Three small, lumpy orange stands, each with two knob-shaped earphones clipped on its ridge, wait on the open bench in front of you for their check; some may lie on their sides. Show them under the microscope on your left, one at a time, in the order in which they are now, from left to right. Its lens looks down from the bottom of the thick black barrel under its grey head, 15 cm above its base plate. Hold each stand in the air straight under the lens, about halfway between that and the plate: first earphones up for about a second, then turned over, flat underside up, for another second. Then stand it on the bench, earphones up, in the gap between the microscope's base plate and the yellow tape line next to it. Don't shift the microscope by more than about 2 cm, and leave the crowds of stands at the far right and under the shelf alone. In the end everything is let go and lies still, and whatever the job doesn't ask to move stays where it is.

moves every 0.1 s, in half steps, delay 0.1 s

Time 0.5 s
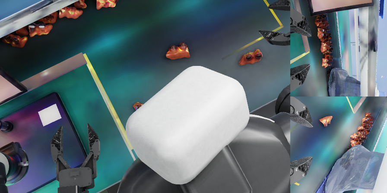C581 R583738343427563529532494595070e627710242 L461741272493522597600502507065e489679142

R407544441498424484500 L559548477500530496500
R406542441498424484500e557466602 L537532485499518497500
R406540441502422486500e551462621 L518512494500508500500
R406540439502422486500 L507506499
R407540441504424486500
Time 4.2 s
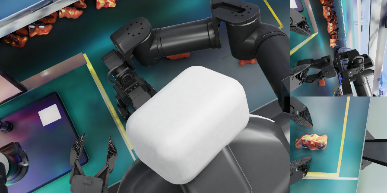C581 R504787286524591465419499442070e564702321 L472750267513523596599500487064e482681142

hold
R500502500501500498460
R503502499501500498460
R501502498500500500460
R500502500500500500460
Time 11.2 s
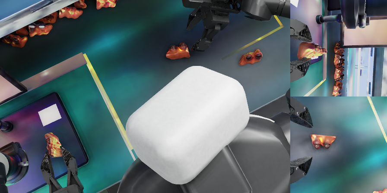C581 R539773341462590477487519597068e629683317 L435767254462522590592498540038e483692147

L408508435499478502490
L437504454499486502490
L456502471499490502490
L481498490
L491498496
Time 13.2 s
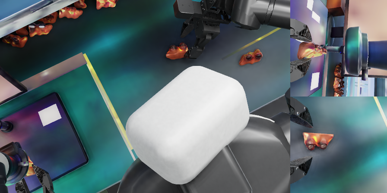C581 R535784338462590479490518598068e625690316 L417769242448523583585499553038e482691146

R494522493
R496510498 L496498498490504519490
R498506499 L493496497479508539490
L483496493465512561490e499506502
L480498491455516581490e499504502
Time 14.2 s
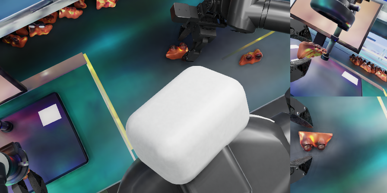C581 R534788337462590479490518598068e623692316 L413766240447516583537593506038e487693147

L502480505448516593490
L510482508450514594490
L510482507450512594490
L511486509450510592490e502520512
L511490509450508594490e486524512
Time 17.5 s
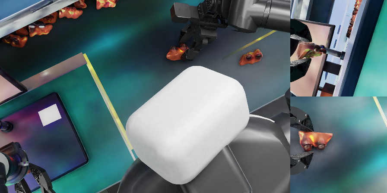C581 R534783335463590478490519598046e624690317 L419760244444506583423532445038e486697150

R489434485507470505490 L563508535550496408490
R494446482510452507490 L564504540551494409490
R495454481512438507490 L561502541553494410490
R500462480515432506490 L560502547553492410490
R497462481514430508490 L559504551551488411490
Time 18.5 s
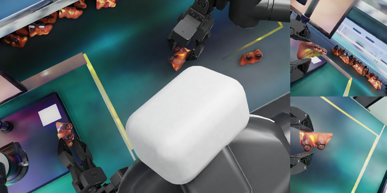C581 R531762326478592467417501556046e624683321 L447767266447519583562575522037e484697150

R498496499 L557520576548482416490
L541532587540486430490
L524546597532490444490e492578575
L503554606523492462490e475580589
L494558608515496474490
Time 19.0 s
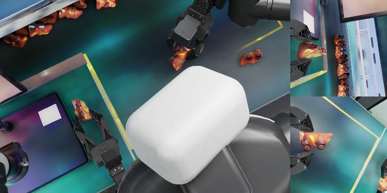C581 R531762326479592467416500554046e624682322 L456777286448523583586512550037e488712163

L492550577511498485490
L494540545505500493490
L499530519e463518530
L500516511e457512519
L503504508
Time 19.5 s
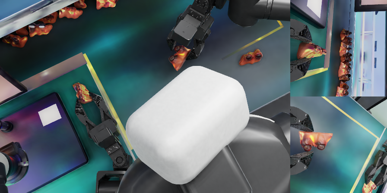C581 R531762326479592466415500553046e624682322 L454787299448523583585500553037e484722178

L505504504
L504504502
L504504502
L504504502
L504504502
L502504501
L503504499
L503504499
L503504499
L503504499500500500528
L503502497500500500528
L502502496500500500525
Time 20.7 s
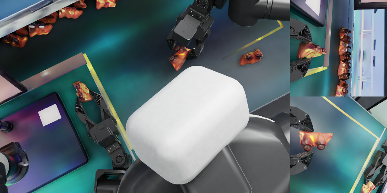C581 R531762326479592466415500553046e624682322 L455788300449523583585500552046e481723179

L500496500500500500511e487500501
L502486494e482496490
L507474490
L519454471
L528440453
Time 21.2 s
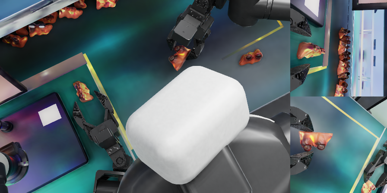C581 R531762326479592466415500553046e624682322 L456784298449523583586501552064e479721176

L550438465500508478500
L566446482499516461500
L589452511502528438500
L605464529501536420500
L606462538501538416500
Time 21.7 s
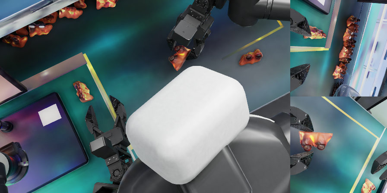C581 R531762326479592466415500553046e624682322 L473774295474538589587469539064e473712164

L602462541503538416500
L597462543502538418500
L594466544502538418500
L591464547502538418500
L590474544499538419500
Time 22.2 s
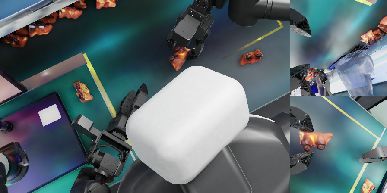C581 R531762326479592466415500553046e624682322 L504765304538532587544411513064e458713171

L586476547501534425500
L587482545499532430500
L574492546498522454500
L560498549499512476500e536534580
L550498541498506488500e538524553
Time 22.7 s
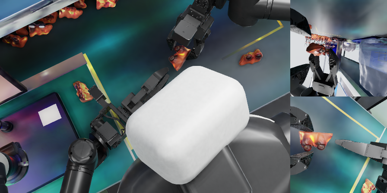C581 R531762326479592466415500553046e624682322 L526759315569500572491401508064e457724195

L540500539
L525502528
L516502518
L506504507
L503504503
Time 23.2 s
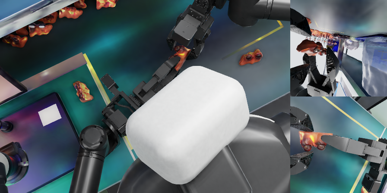C581 R531762326479592466415500553046e624682322 L533758321571497571487401509064e463728203

hold
hold
hold
hold
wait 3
L500500500500500500460
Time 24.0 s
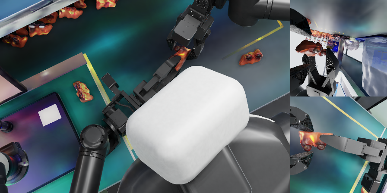C581 R531762326479592466415500553046e624682322 L534759322571498571488401509064e463728203

L500500500500500500460
L500500500500500500460
L501492503503500499462
L501492503503500499462
L502492501503500499462
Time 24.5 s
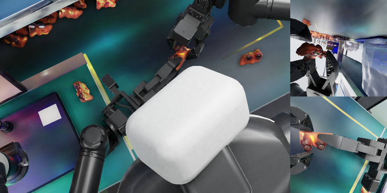C581 R531761326479592466415500553046e624682322 L533760322571499571489401510038e463728203

L502494501
L502494501
L502494501
L502494501
L502496501
L502496501
R503502499500500500524 L502496501
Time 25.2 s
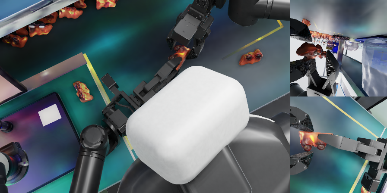C581 R531761326479592467415500553046e624682322 L533760322571498571489401509038e463728203

R503500499500500500524
R503502499500500500521
R503500499501500498509 L495518496
R505486504 L480520485497496512490
R506468511 L467516475500494522490
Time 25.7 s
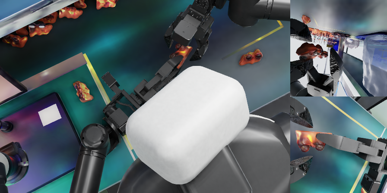C581 R531761326479592466415500553067e625681321 L534758322570497571488401508038e463727202

R529456523502506501500 L434512455506486542490
R552452531501512503500 L407510437510480559490
R589486527502520501500 L394510421511478566490
R612522517500528500500 L393508418511478567490
R628542506498530499500 L392508416511476567490
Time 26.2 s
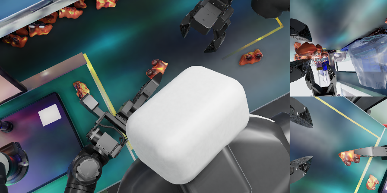C581 R544755331474592469421499562067e634671317 L513762309555521581533406502038e456718180

R630542507498530499500 L394508416511476567490
R632544506497532497500 L398512413509478567490
R633544508497532497500 L395512414509478567490
R634544507497530497500 L393514414509478567490e536434430
R635544509499532497500 L393514414509476567490e551448441
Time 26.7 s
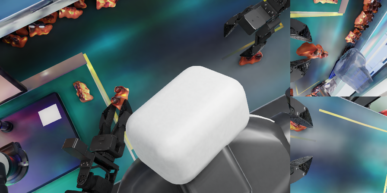C581 R574765333465591476440498580067e647654304 L485763290518533593582444504038e454699157

R621540507499528497500e503460488 L387518413507474560490
R611536505497526497500e499472497 L391520415505474554490
R577526502497518497500 L385520417504474547490
R554518501499510497500 L385518417502474538490
R522506500 L382518420499472528490
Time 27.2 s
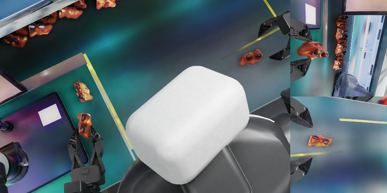C581 R598772335462591483458499591067e649646301 L457765270482526595597488522038e465691148

R512502503 L382516420500472520490e536498491
L383514422500472511490e529496493
L379514421498470504490
L394508432499474502490
L406508439497478503490
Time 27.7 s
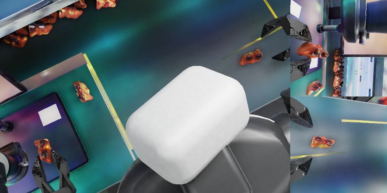C581 R600773335462591483459500591067e649646301 L428768251457522587589498545038e471690146

L435506458497486501490
L458502471499490502490
L482500486
L492500494
L494498498
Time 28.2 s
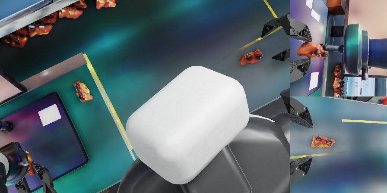C581 R600773335462591483459500591067e649646301 L417769244448523582585499553038e471689146

L494496498
L494498498
L494498498
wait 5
R493514497
R488526493
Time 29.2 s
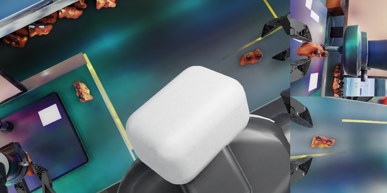C581 R600773335462591483459499591067e648647301 L416769243448523582584499554038e471689146

R478544486497496501500
R474556485
R476554485
R479546489
R488534493
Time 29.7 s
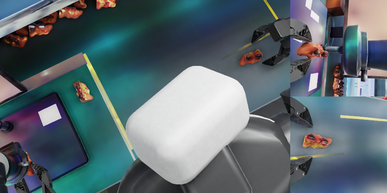C581 R595784333462591482458500591067e648655303 L416769243448523582584499554038e471689146

R490522492
R498512495 L496498498490506519490
R500506496 L493498497479512539490
R501504498 L484500491465514561490
R499504497 L482500492455518581490
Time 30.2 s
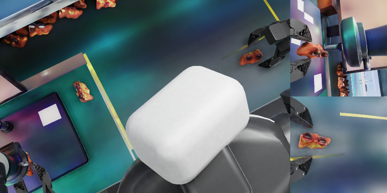C581 R593787332462591482458500591067e647659304 L416768243449521583585523547038e471689146

R497502497 L480494491451518590490
R500502496 L480488491451518595490
R499502497 L484484496451516596490
L486484498449516596490e540500497
L493480501450514594490
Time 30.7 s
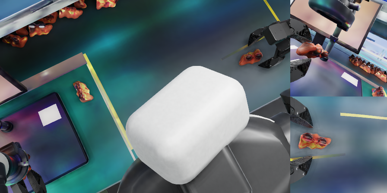C581 R593788332462591482458500591067e647659304 L413767242448516584537593505038e477689145

L494480500451512595490
L503480503451512595490
L508484508450510594490
L510488508450508592490
L512492507450508592490e505532519
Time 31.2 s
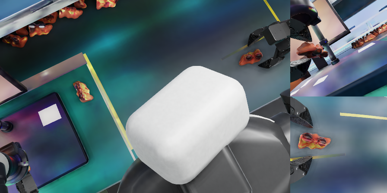C581 R593788332462591482458500591067e647659304 L413761243448509585451578461038e486693148

L512496507451506590490e495534522
L515498511452506588490
L508500506466502566490
L499500497479500545490
L496498498489498521490e486506503
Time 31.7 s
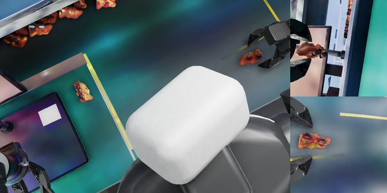C581 R593788332462591482458500591067e647659304 L418760245448504585415507448038e489700153

L494498498498498506490e478496495
L505498504
L506502502
hold
hold
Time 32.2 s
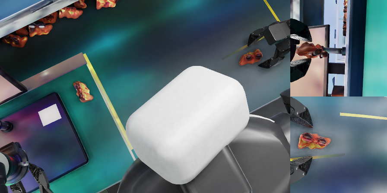C581 R593788332462591482458500591067e647659304 L417760245447504585415500447038e487701153

hold
hold
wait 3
R500500500500500500460
R498502499500500500460
R498502499500500500460
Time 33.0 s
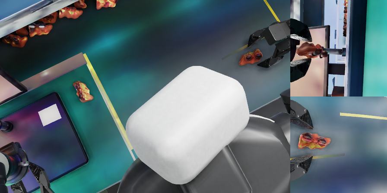C581 R593788332462591482458500591052e647659304 L417760245447503585415500447038e487701153

R500500500500500500460 Le486496496
R500500500500500500464 Le486496496
R500500500500500500464
R500500500500500500464
hold
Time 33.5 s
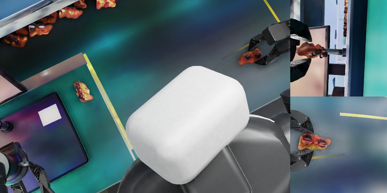C581 R593788332462591482458500591038e647658304 L417760246447503585415500447038e485700152

R498488499 L504502500505498487490
R494476498 L512502503513496475490
R486452498 L533502514528496449490
R476434501 L546504519540496426490e474472480
R451434497502492501490 L560506527547498415490e471468477
R430444490502484501490 L564506529547498414490
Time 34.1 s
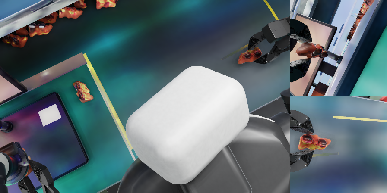C581 R590778331463591481457501590038e648653303 L421761246444507583429547448038e483696149

R400456484501478503490 L563502531548494412490
R387464485501474503490 L561500530550492413490
R375466482503472503490 L564502534549492414490
R377466483503472503490 L561504535549490414490
R373466481500472504490 L564504538549488414490
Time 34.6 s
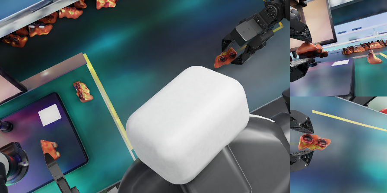C581 R566769326468591474439501580038e645659306 L435763252446514583495598480038e481691146

R375466482500472504490 L565506541548488416490
R375466482503472503490 L569510542548486416490
R377466483503472503490e428610532 L567510546550484417490
R388470483500476504490e421600528 L569514547549484414490
R400476486498480504490 L571516547549484414490
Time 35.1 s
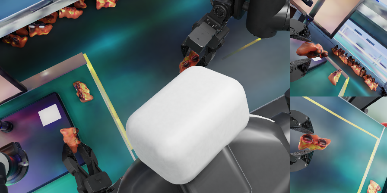C581 R537762320475591467421500562038e632681315 L451767262447518583566571527038e484694148

R433484494500486500490 L565528551543486423490
R456488497501492503490 L560542558538488429490
R484496502 L539562566530490445490
R495500502 L525576574521492461490e496582581
L510564554513496479490e480564568
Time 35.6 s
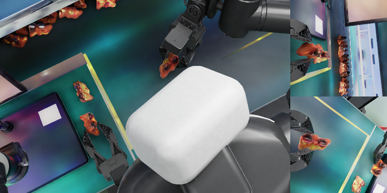C581 R524759319476591465416499555038e621691319 L463778275448523582585508552038e489707159

L506544537506502492490
L504530517
L502516510
L502508505e481508509
L503502503e480506507
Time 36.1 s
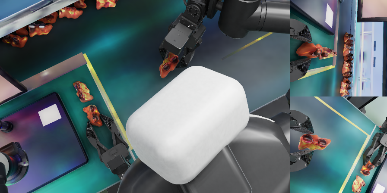C581 R524759319476591465416499555038e621691319 L464787281448523583585500553038e487716168

L504498506
L505498504
hold
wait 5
L501500498500500500527
L501500498500500500527
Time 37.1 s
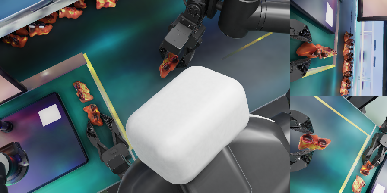C581 R524759319476591465416499555038e621691319 L464787281449523583585500552038e484717169

L501500498500500500524
L501500498500500500511e490502502
L505492493e485496494
L507480488
L519460471
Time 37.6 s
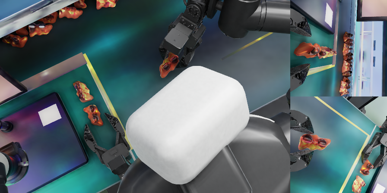C581 R524759319476591465416499555038e621691319 L464786281449522583585500552063e482716168

L528446455
L546442469500512500500
L557444489500524500500
L577450528500546500500
L595456557499562502500
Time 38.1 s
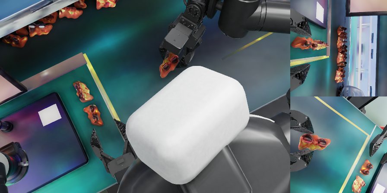C581 R524759319476591465416499555038e621691319 L475773277461522589592500540063e478708159

L597458574501568503500
L599456579504570502500
L598456581503570503500
L598454582503570503500e441528558
L588456580504560502500e461538566
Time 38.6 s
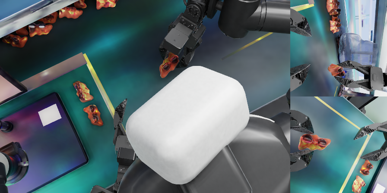C581 R524759319476591465416499555038e621691319 L503764296521523595597501478063e459709165

L574464577504550502500
L558480568504532502500
L543490562504516502500
L534506547500508500500
L525508543
